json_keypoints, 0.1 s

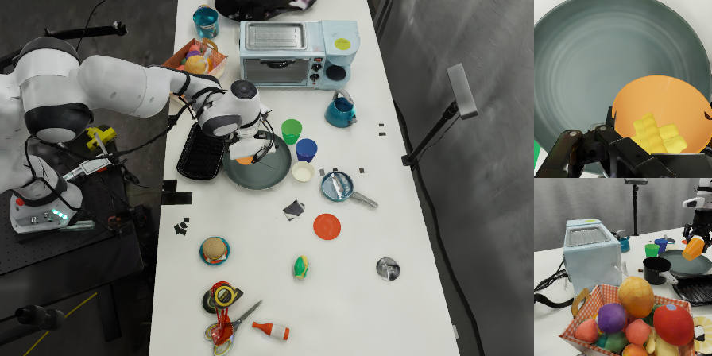R 627 -70 107, -2 4 -100, -98 18 3, 75. Camera 447 -711 1207, 17 42 -89, 93 -36 1
{"arm": {"points": [629.5, -74.7, 227.0, 674.1, -78.6, 105.9, 580.3, -61.2, 108.4]}}

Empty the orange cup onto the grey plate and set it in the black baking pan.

{"arm": {"points": [630.4, -93.1, 206.1, 664.2, -63.4, 91.5, 609.7, -53.0, 91.5]}}
